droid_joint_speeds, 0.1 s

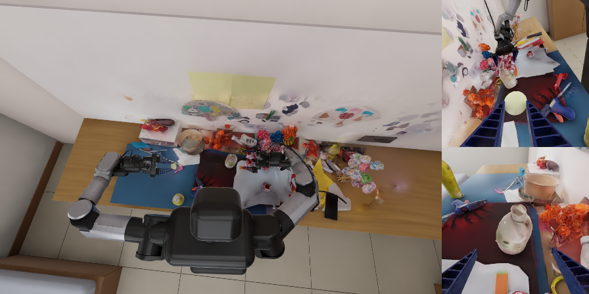R joints -64 -63 97 -58 -9 -68 -41, 399 -170 104, 8 94 -32, 100 -8 0, 103. L joints -14 93 -26 -93 -10 -75 38, 304 229 276, 3 -97 -26, -96 5 -29, 31. Camera 66 -43 1244, 34 2 -94, 2 -100 -1

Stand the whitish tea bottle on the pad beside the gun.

[0.04, 0.14, -0.02, -0.04, -0.03, 0.20, -0.05, 0.00, 0.01, 0.00, 0.00, -0.01, 0.01, 0.01, 0.01, 0.77]
